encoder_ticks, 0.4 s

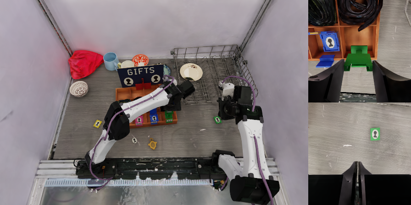R joints -9 54 56 -59 -10 -15, 214 -313 194, 56 9 -82, 18 -98 1, 0. L joints -59 128 121 -70 -22 -59, 278 -72 129, 42 5 -90, 8 -100 -2, 46. Camera -167 -5 978, 50 1 -87, -1 -100 -2
1951,2661,2690,1374,1939,1876,0,1379,3506,3423,1247,1795,1376,46

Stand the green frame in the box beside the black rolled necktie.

1951,2661,2690,1374,1939,1876,0,1380,3492,3412,1274,1754,1367,0
